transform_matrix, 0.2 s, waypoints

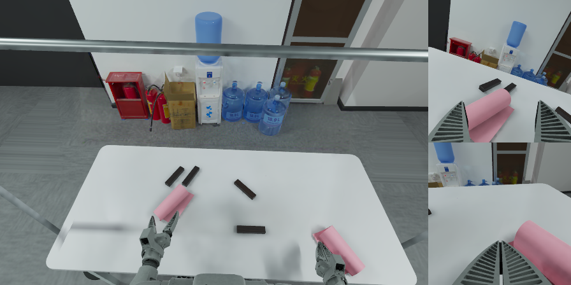R 271 -498 112, 86 -14 -49, -16 -99 1, 0. L 361 246 201, 94 -3 -34, 8 -94 32, 119. Camera -81 17 1239, 66 0 -75, 2 -100 1
right matrix: 0.488 -0.156 0.859 0.271 -0.068 -0.988 -0.141 -0.498 0.870 0.011 -0.493 0.112; gripper: 0.000
left matrix: 0.331 0.083 0.940 0.361 0.326 -0.945 -0.031 0.246 0.885 0.317 -0.340 0.201; gripper: 0.119

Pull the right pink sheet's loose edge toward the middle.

right matrix: 0.507 -0.189 0.841 0.255 -0.098 -0.982 -0.162 -0.552 0.856 -0.001 -0.517 0.091; gripper: 0.001
